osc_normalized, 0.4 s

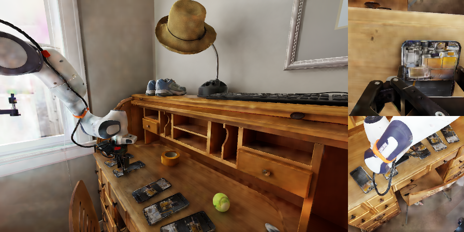R 633 41 186, 0 0 -100, 16 99 0, 69. Camera 232 -642 638, 78 60 -19, 61 -79 0

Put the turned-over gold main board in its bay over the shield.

[-0.003, 0.000, 0.004, 0.000, 0.000, 0.000, 0.33]
